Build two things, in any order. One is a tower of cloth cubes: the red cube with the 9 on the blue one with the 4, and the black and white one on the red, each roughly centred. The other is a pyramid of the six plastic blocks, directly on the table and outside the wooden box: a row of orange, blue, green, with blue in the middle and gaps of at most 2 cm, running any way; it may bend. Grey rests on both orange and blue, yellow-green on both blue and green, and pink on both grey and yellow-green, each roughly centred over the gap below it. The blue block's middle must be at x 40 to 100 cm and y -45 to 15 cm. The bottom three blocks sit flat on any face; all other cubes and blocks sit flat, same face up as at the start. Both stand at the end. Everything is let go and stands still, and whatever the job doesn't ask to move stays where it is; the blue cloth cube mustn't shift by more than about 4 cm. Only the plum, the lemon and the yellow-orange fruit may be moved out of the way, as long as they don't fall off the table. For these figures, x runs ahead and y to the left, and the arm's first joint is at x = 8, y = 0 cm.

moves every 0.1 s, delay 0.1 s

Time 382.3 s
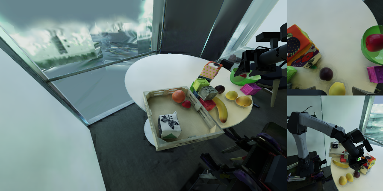C546 R636566352504576565600498497074

R531517501496496501500
R532520501495496500500
R532522503494495501500
R538521504494495501500
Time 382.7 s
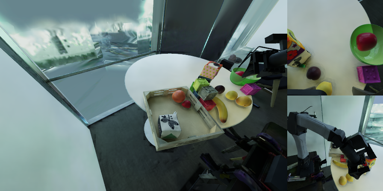C546 R647569352503577563600497498074

R533517504495497501500
R533515503496497501500
R532514502496496501500
R535516503495495502500
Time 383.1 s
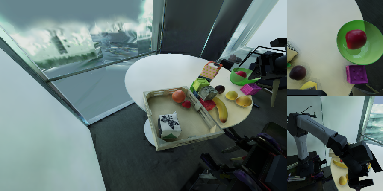C546 R659572353504578562600497498074

R532516501495496502500
R527517499495497502500
R519517499495496502500
R516516500495496503500
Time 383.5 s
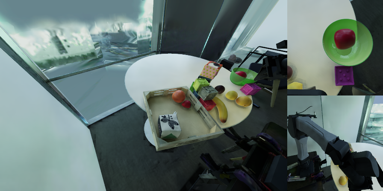C546 R669574353503580561600496499074

R516516500495497503500
R515515499496498503500
R511514499496498503500
R507515499496498503500
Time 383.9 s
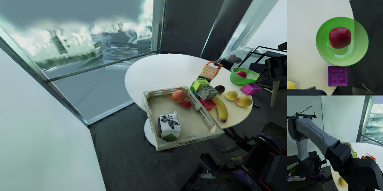C546 R674576353502580560600496501074

R504516500496499503500
R503518500496499503500
R504520500497499502500
R504519500497500502500
